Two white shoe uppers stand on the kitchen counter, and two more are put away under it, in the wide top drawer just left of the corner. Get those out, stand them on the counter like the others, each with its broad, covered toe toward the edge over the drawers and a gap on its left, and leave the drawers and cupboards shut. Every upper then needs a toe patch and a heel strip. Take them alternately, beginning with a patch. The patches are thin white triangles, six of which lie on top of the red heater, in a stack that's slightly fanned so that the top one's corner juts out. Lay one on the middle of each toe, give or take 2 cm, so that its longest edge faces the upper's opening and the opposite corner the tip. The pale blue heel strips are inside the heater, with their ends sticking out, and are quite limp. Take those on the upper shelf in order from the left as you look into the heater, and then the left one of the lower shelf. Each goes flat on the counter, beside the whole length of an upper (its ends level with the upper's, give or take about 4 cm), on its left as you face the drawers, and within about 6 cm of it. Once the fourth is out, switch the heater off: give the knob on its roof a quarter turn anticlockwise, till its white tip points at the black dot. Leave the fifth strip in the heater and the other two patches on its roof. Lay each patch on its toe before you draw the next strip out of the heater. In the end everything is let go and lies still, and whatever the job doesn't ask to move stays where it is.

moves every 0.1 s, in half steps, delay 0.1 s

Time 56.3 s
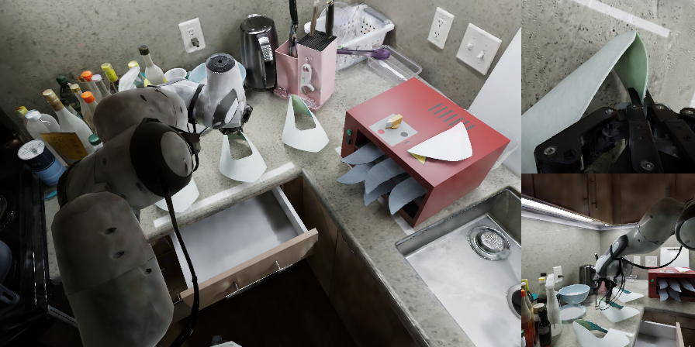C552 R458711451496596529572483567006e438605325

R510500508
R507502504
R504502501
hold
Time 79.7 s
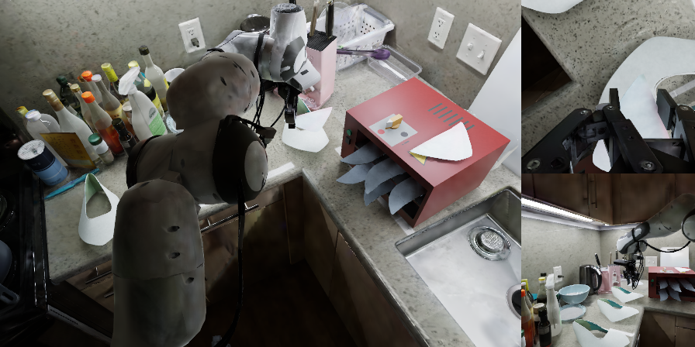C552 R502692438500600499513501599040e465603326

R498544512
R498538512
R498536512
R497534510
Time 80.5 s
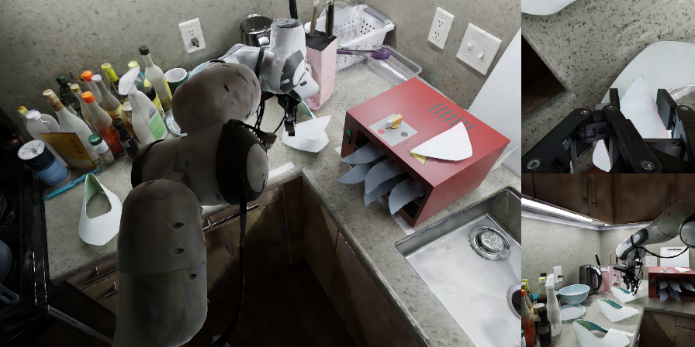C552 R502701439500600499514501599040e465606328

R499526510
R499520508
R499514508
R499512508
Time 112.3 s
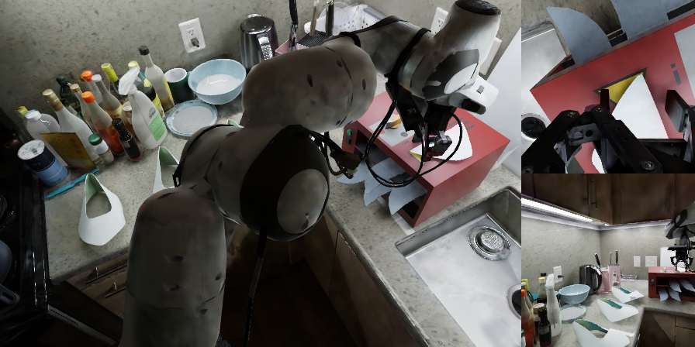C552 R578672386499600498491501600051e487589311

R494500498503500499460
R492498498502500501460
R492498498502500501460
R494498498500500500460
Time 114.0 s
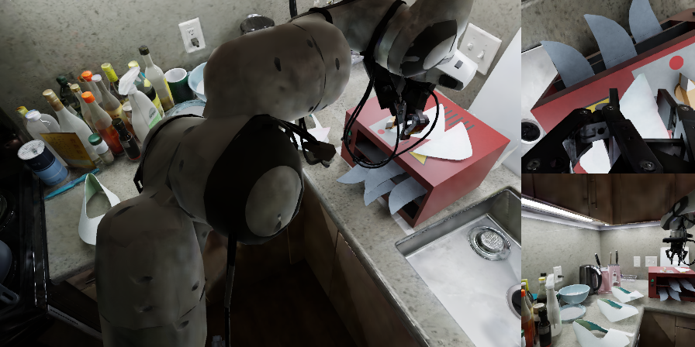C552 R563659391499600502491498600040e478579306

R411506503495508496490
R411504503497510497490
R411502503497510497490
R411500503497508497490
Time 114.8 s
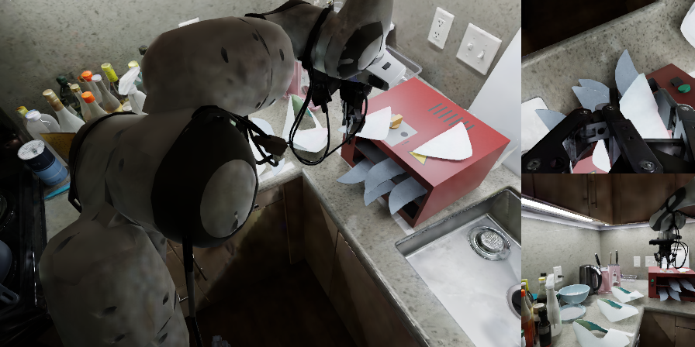C552 R533662396498600500495499600040e466572300

R415508508499510496490
R415514508497508497490
R415516510497508497490
R418520511499508497490
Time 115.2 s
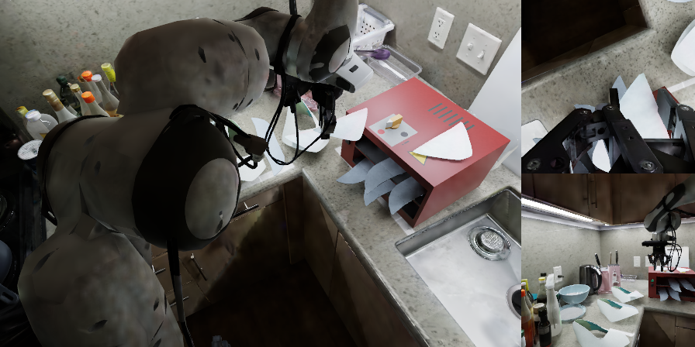C552 R519664399498600500498500600040e462569298

R420524512499508496490
R421528510499508496490
R421530510497508495490
R422530513497508495490
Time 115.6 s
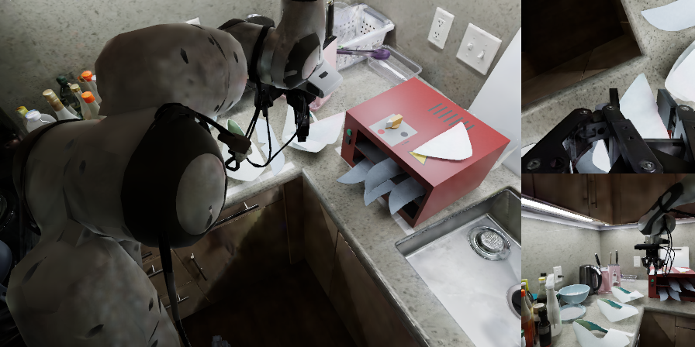C552 R505668402498600501500499600040e458569297

R424530513499508496490
R426532514499508496490
R426532514499508496490
R425534516499510496490
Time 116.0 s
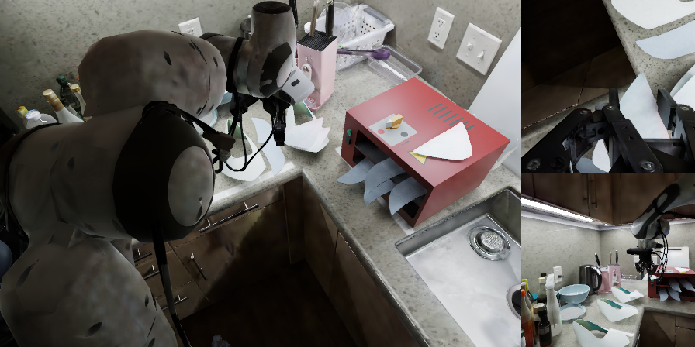C552 R492673404498600501501500600040e455569297

R425534518499510496490
R426536520497508495490
R427538523497508495490
R429542525497508495490
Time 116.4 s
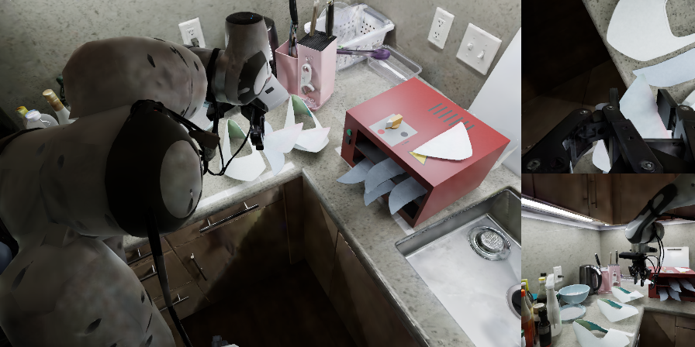C552 R478678406498600501504499600040e452569297

R428544527499510496490
R428546527499510496490
R426546528499510496490
R427550529499510497490
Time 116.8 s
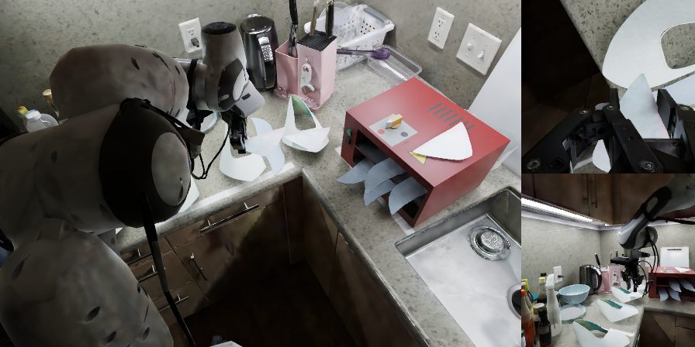C552 R466683408499600500505500600040e448571299

R429554530499510497490
R455542528499508497490
R468548527499508497490
R478550529501508498490
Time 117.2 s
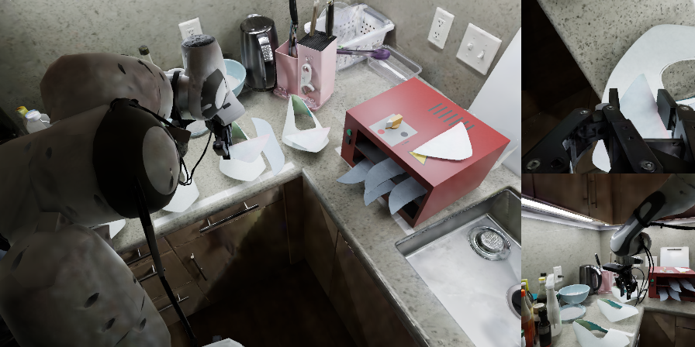C552 R455690409499600500507500600040e444573302

R480552529501508498490
R485542527501506498490
R490540524
R494536523
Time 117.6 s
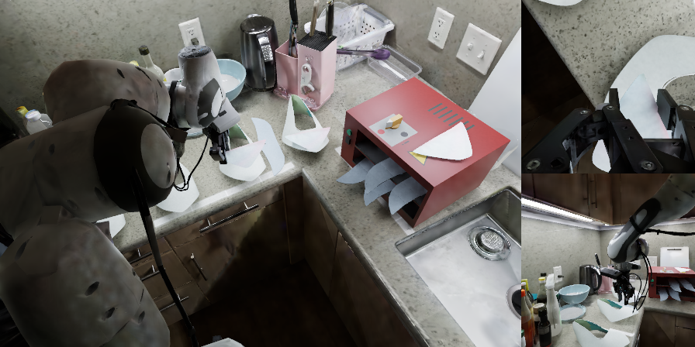C552 R452696410499600500508500600040e442576304

R499532523
R499530523
R500530521
R500528521
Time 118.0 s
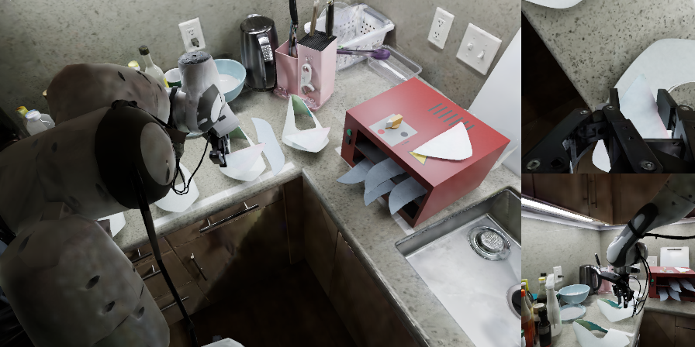C552 R451700410500600500508500600040e441577306

R500528521
R500528521
R501522521
R501518521
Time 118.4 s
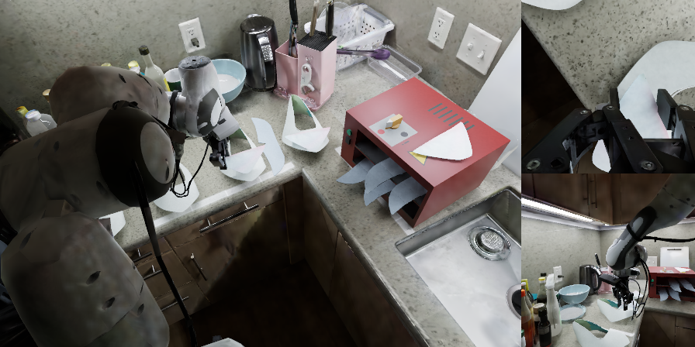C552 R451702410500600500509500600040e440578307

R501512521
R501510521
R501508521
R502508520
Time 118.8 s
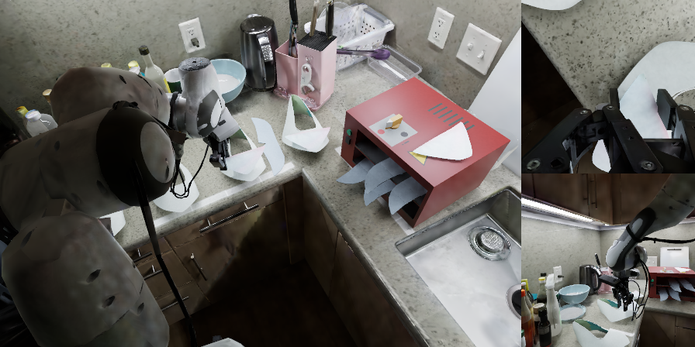C552 R450703411500600500509500600040e440579307

R503510518
R503508511
R502506507
hold
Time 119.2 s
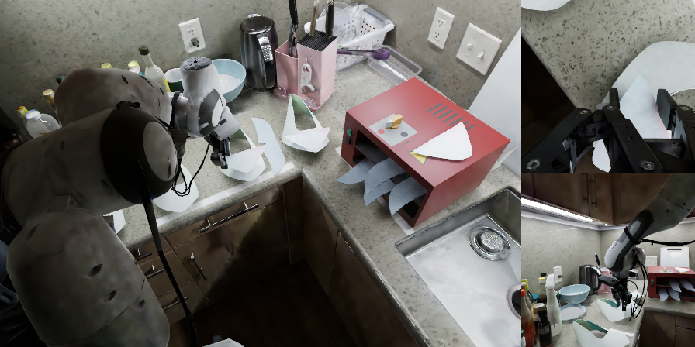C552 R451704413500600501509499600040e440581309

R499496497
R497494495
R498494493
R499496491
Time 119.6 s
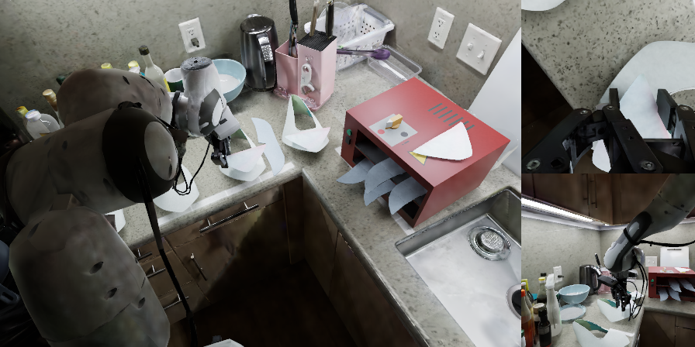C552 R451705414500600501510499599040e440581310

R500496494
R500496494
R499496496
R499496496
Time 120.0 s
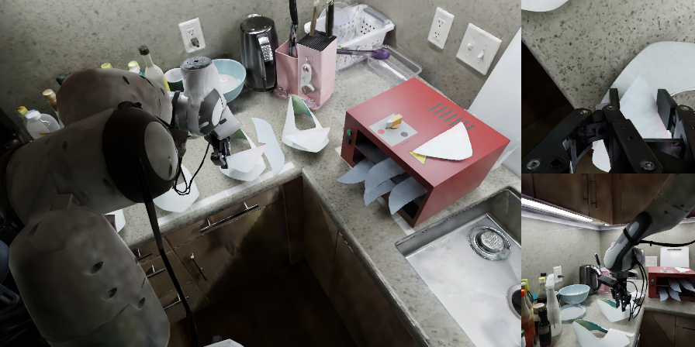C552 R451705413500600500510500599040e440582310

R501496496
R501508496
R501520498500498500490
R501532498
R500542500500496500490
R501538503
R503532505
R503522509
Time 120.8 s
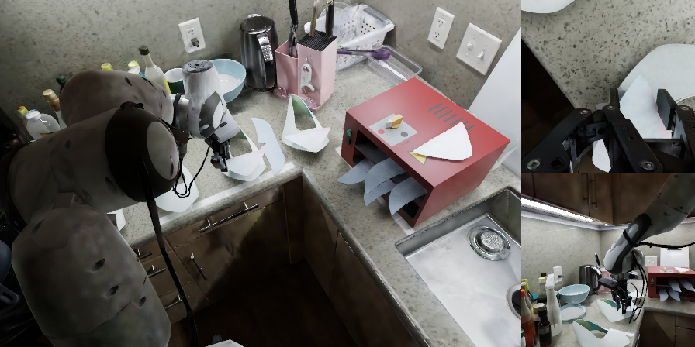C552 R450708412500600498510502599040e440582311

R503516511504496499490
R504514514504496499525
R504514514504496499525
R505514512504496499525
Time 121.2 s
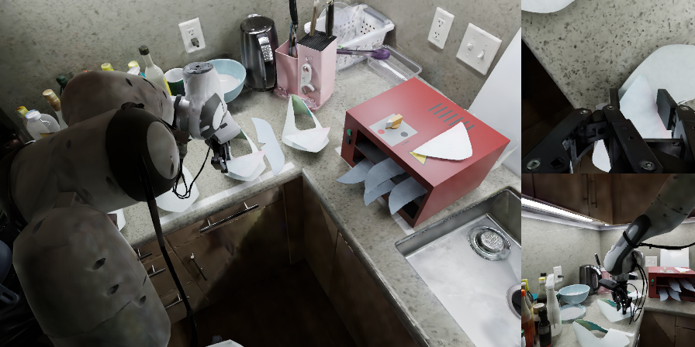C552 R450708412500600498510502599043e440583311

R503512509503496499519
R500508506502498501510
R499502504
R499498504
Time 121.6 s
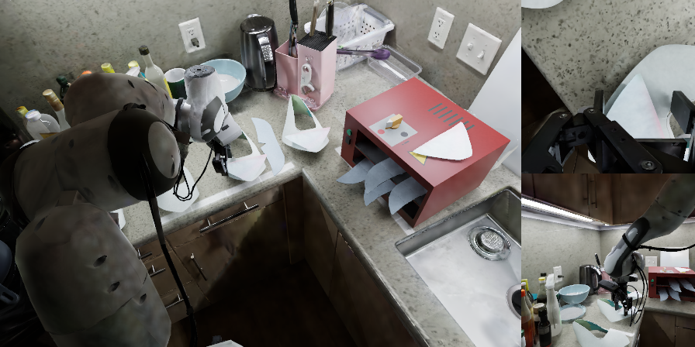C552 R451710413500600500508500600065e440584312

R499496502
hold
hold
hold
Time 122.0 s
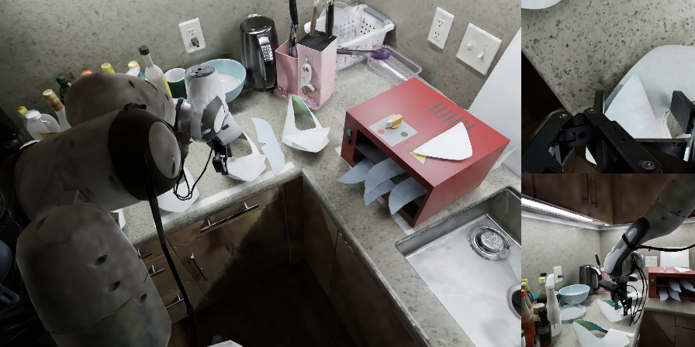C552 R451710414499600500508500600065e440583312

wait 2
R501466498
R501434498
R513398492498498499500
R530372480
R555388465496492494500
R576416455497486491500
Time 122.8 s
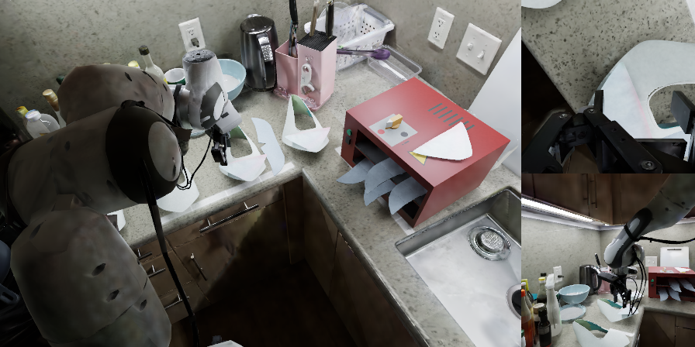C552 R452699416499600502507498600065e442580309

R587452446497482489500
R591480439495482490500
R592492437495482490500
R593494442497480491500
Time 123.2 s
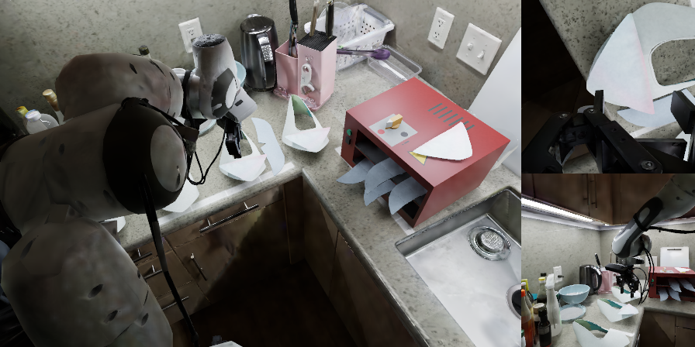C552 R465691412502600502500498600065e446575304

R591492446499480489500
R590490449501480490500
R588488449501480490500
R588488451502480492500
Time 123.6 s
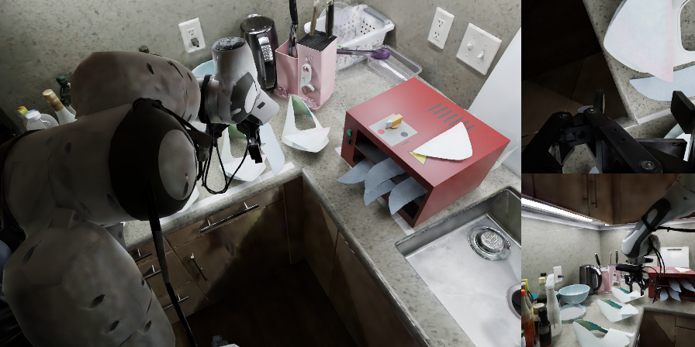C552 R479690407506600501491499600065e450573302

R588488451502480492500
R588488451503480490500
R586488448501480490500
R584490449501480490500
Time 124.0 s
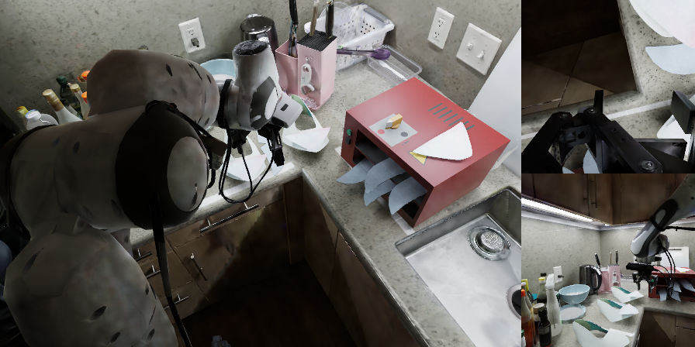C552 R493690403509599503482498598065e453571300

R583490451501480492500
R585490452501480492500
R585490452501480492500
R585490452501480490500
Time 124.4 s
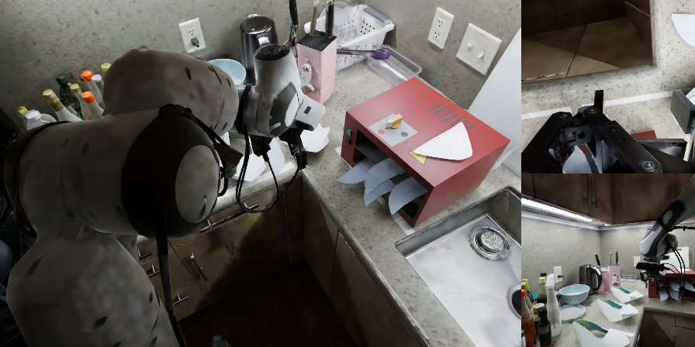C552 R506689398513599505473499596065e457569298

R583490453501480490500
R583490453501480490500
R581490453501480492500
R583490453501478492500
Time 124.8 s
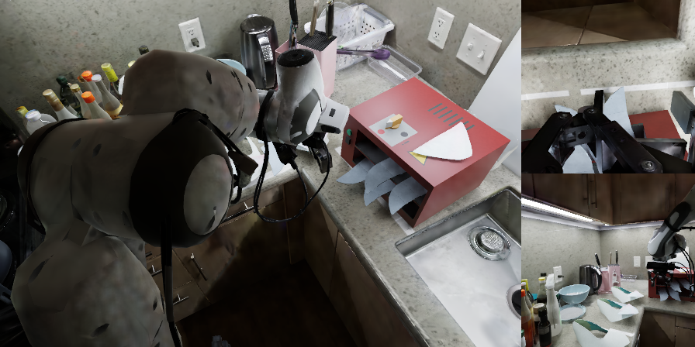C552 R520688393516598507465499593065e461569297

R583490453501478492500
R582490455502480492500
R554492465502486494500
R546494469502486494500
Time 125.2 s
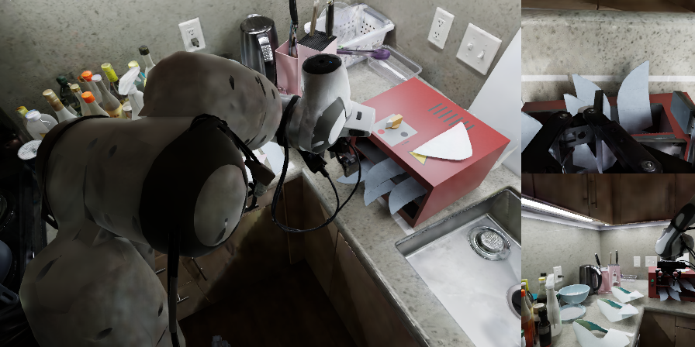C552 R534687388519598509456500590065e464569296

R538494473502486494500
R536494472502486494500
R527496475501490496500
R522496478501492498500
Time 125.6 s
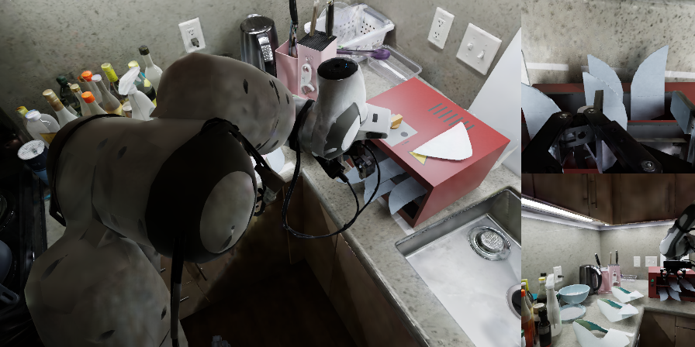C552 R541686386521597510451501587065e466569295

R517498480501492498500
R516498482503492499500
R515498486503494499500
R513498485503494499500
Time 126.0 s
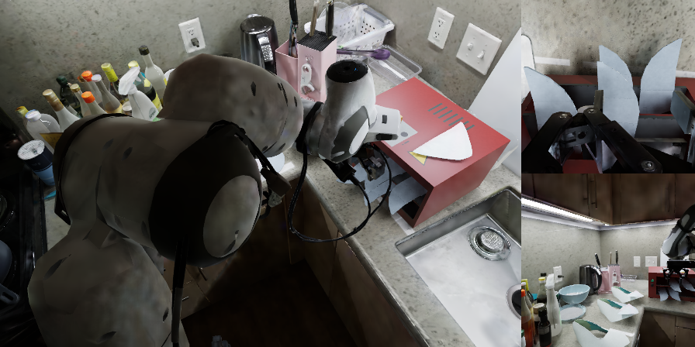C552 R546686384522597511448502586065e468569295

R511500487
R508500488
R508500490503494499500
R503500490
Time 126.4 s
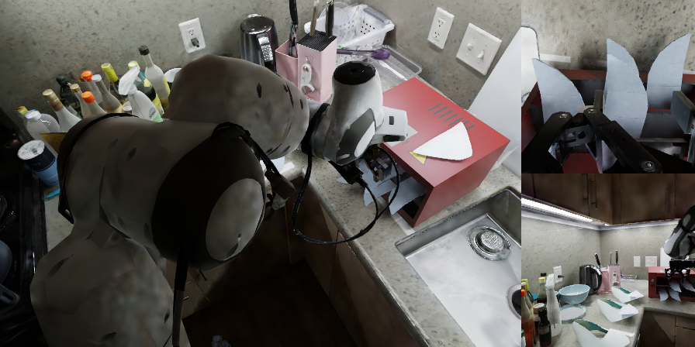C552 R549686382522597511447502585065e469569295

R498502493
R494502494
R492502493
R492502493
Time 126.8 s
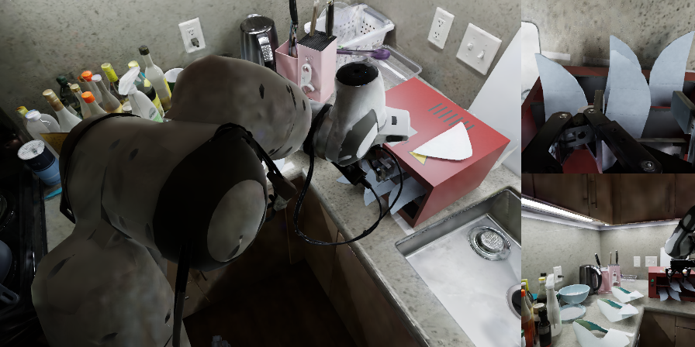C552 R550685382523597512446502584065e469569295

R494502494
R494502494
R494500494
R493498496
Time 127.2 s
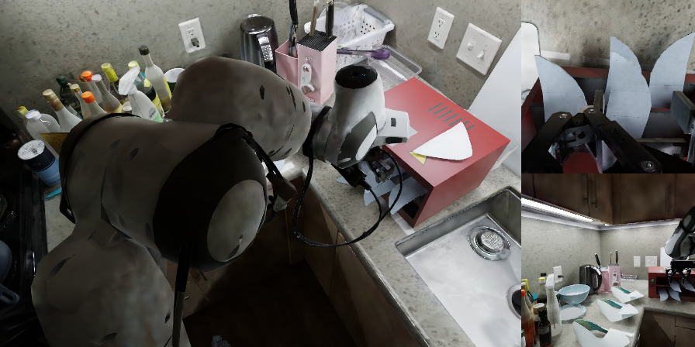C552 R550686382523597512445502584065e469568295

R494496498
R496496499
hold
hold
